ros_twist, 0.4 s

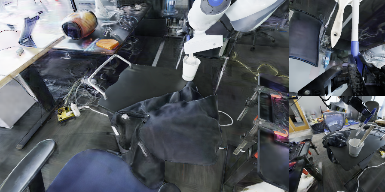R 568 -144 249, 29 -76 -58, 86 48 -19, 11. Camera 425 591 547, 33 -64 -69, -90 -44 -2

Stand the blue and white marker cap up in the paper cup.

twist: {linear: {x: -0.027, y: -0.002, z: -0.010}, angular: {x: -0.10, y: -0.14, z: -0.11}}
gripper: {position: 0.000}
